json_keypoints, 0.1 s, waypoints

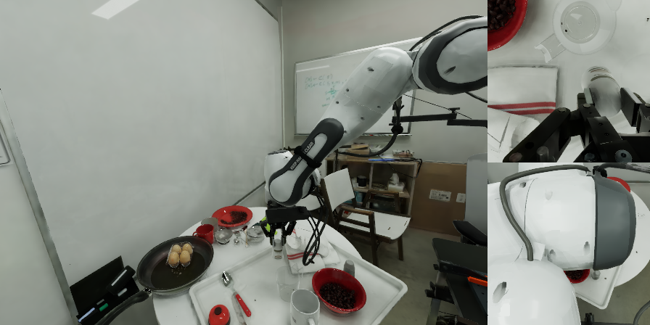R 654 -33 171, 2 0 -100, 78 62 2, 29. Camera 388 543 640, 55 -80 -24, -83 -55 -6
{"arm": {"points": [651.4, -33.5, 290.7, 634.3, -48.2, 170.3, 672.7, -17.7, 171.2]}}

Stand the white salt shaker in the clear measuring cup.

{"arm": {"points": [619.6, -14.7, 303.9, 611.6, -21.8, 183.9, 627.4, -9.0, 183.8]}}
